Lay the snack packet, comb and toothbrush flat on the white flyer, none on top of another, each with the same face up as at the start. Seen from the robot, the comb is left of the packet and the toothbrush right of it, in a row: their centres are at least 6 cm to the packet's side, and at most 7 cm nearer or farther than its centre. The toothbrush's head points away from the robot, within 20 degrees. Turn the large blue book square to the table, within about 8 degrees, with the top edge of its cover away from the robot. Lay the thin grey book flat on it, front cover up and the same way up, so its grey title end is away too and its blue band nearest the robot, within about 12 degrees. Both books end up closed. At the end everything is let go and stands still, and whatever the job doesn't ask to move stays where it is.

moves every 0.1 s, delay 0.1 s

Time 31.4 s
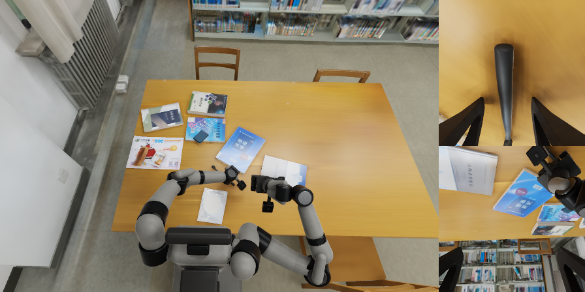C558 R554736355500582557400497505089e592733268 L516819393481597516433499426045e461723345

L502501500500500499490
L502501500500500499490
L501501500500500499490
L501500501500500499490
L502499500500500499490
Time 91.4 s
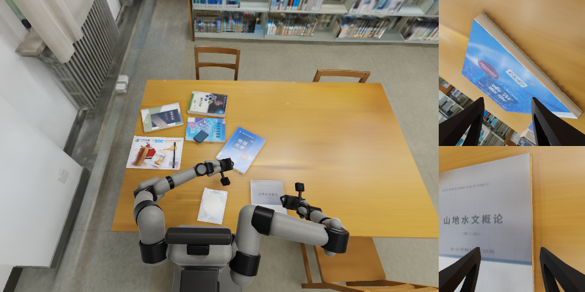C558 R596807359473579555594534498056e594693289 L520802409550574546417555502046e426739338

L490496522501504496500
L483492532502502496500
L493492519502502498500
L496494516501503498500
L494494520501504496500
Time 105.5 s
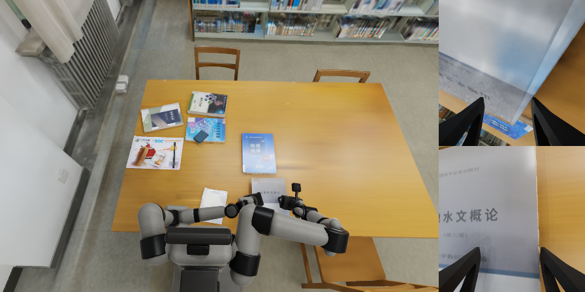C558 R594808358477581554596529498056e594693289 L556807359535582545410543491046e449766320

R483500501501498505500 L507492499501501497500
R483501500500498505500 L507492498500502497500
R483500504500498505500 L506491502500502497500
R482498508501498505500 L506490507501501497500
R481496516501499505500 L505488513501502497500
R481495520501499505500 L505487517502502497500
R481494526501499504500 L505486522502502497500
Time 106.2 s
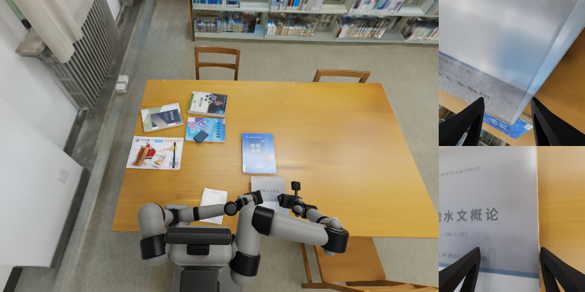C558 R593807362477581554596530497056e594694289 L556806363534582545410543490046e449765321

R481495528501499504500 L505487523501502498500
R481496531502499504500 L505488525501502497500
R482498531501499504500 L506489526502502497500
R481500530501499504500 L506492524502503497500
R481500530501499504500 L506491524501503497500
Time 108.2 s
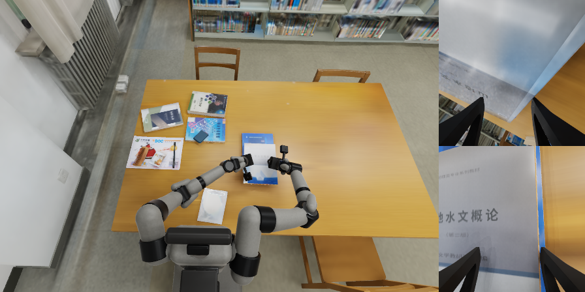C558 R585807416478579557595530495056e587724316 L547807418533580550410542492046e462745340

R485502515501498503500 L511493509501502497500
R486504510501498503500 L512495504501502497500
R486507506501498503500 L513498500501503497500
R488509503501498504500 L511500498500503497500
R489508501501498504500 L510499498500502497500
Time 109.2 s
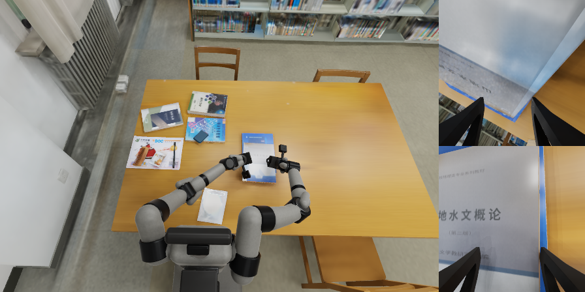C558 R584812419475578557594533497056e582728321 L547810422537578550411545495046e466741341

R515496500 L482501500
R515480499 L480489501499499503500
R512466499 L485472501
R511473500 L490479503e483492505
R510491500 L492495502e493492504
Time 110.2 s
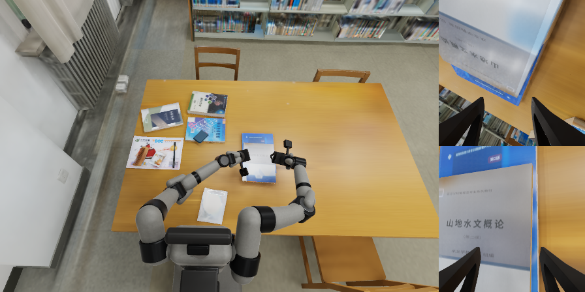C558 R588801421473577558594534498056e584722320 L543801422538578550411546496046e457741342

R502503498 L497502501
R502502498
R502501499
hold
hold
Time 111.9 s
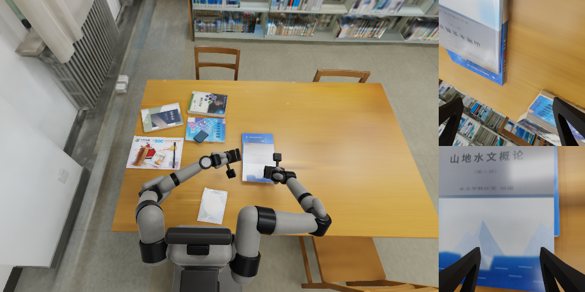C558 R577803397491584554599514496056e592711306 L523788413538579549411546495088e429741339

R485501471499500492500 L470477496e471481495
R485502472499500492500 L470478494e471479494
R486495481501499491500 L470478494
R484492503506499493500e467465534 L482489496
R483506505505498495500e470484534 L492497501
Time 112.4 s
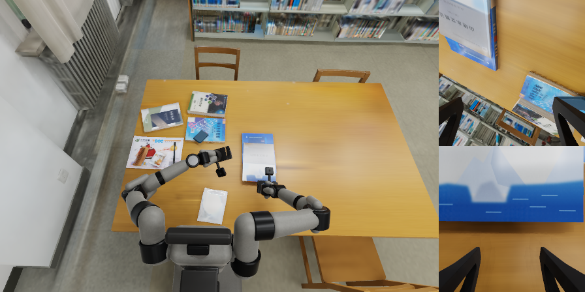C558 R569809379500588548600503495056e587701308 L510777410537578549411546495088e416733336

R482517503503497497500
R483514511
R490511513
R499506514
R499502514e490500511
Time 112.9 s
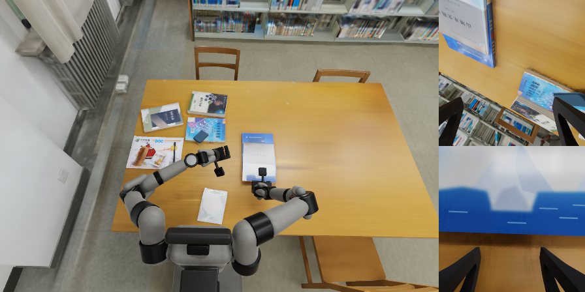C558 R565815382503586552600499497056e579700319 L509776410537579550411545494088e415732335

R496501512e489498511
R494499512
R495497519
R496498522
R495498525
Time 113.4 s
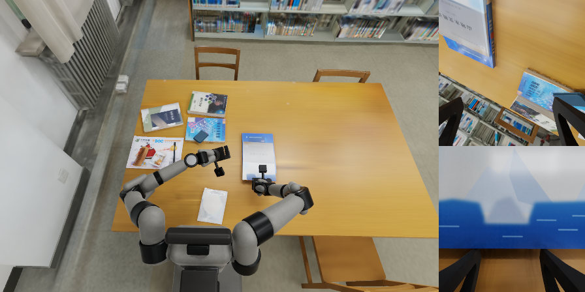C558 R565816387503586551600498496056e576701323 L509776410537579550411545494088e415732335

R494498524
R495498524
R495499522
R495500517
R495500514e490501508
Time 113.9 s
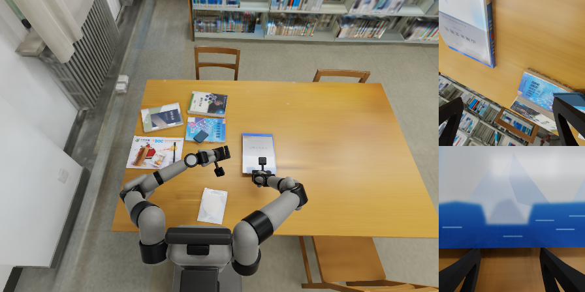C558 R566815399504586551600498496056e572703327 L509776410537579550411545494088e415732335

R495500508e492499506
R495500503
R496490492
R498483481
R500473481500501501517
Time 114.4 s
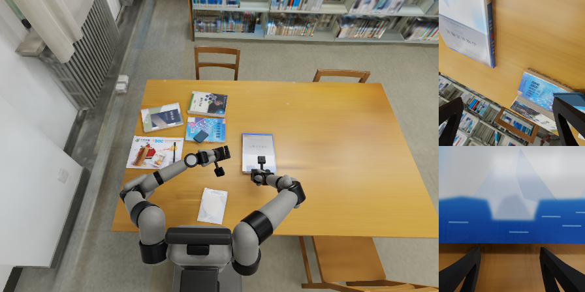C558 R564814398501586551600500498056e571702328 L509776410537579550411545494088e415732335

R505465487501502499517
R503463492501501500510
R501476495
R502482494500500500518
R500483492500500500517
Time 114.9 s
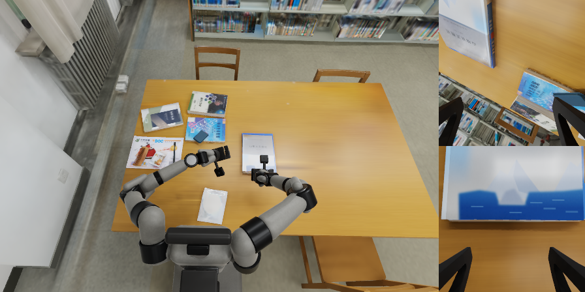C558 R564800393502585552600500497077e575690320 L509776410537579550411545494088e415732335

R500485491499500500509
R502485497
R501488496
R500491495
R500493496
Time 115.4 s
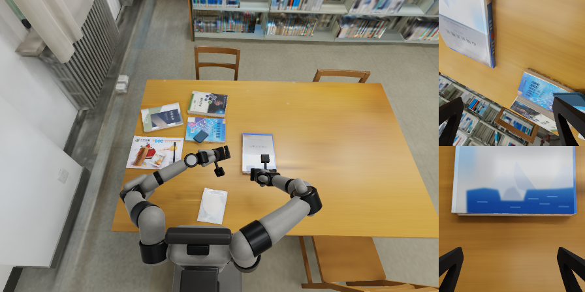C558 R564794390501586552600500497089e576685316 L509776410537579550411545494088e415732335

R500494497
R500495496
R500495495
R500494496
R500496497
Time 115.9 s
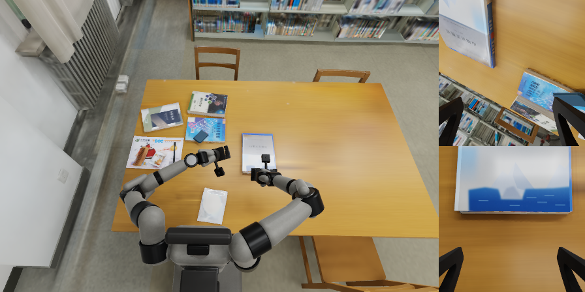C558 R564791389501586552600500497089e576683315 L509776410537579550411545494088e415732335

R500498498
R500500498
R500500498
R500500498
R499500498
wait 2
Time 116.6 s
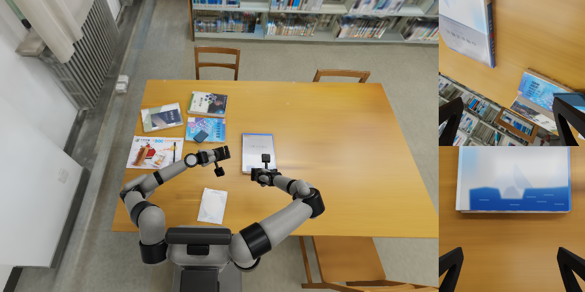C558 R564790389501586551600500497089e576683314 L509776410537579550411545494088e415732335

hold
hold
hold
hold
hold
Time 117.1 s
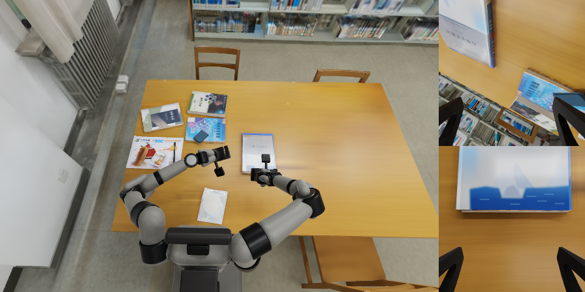C558 R564790389501586551600500497089e576683314 L509776410537579550411545494088e415732335

hold
hold
hold
hold
hold
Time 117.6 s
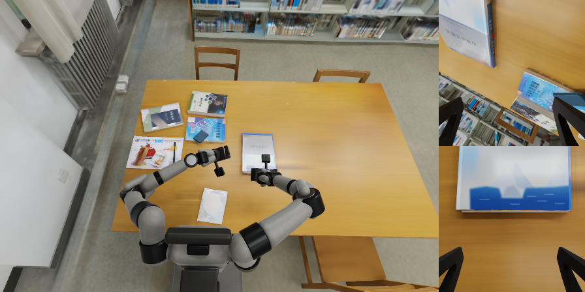C558 R564790389502586551600500497089e576683314 L509776410537579550411545494088e415732335

hold
hold
hold
hold
hold
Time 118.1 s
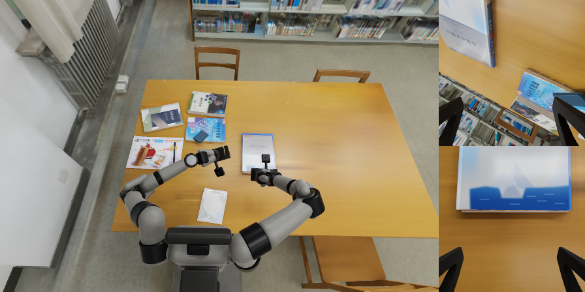C558 R564790389502586551600500497089e576683314 L509776410537579550411545494088e415732335

done
